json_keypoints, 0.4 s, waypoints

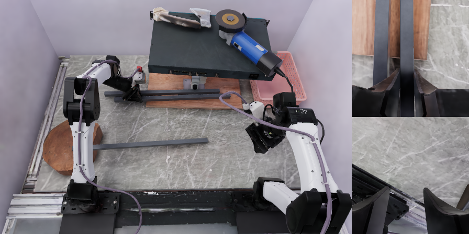R 166 -303 149, 26 20 -95, 59 -81 -1, 49. L 458 151 32, -1 -81 -59, -100 -2 5, 19. Camera -210 21 958, 52 -2 -85, -2 -100 2
{"right": {"points": [134.7, -326.2, 262.8, 145.7, -275.0, 149.5, 186.1, -330.4, 149.1]}, "left": {"points": [459.2, 247.6, 103.0, 438.6, 150.2, 33.1, 477.2, 151.2, 31.1]}}

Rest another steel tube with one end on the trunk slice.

{"right": {"points": [134.7, -326.3, 262.7, 145.8, -275.2, 149.4, 185.9, -330.3, 149.0]}, "left": {"points": [432.6, 274.4, 130.0, 423.1, 180.0, 55.8, 443.1, 180.4, 55.5]}}
